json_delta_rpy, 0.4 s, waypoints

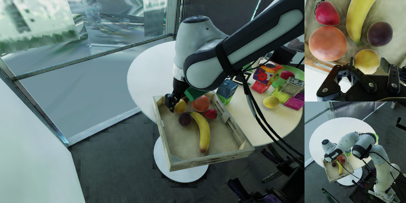R 612 130 29, -1 0 -100, -2 100 0, 72. Camera 315 453 503, 59 -37 -72, -53 -85 0

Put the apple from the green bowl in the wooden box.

{"arm": {"position": {"x": -6.7, "y": -4.0, "z": 31.9}, "rotation": {"roll": 0.1, "pitch": 0.2, "yaw": -0.2}}}
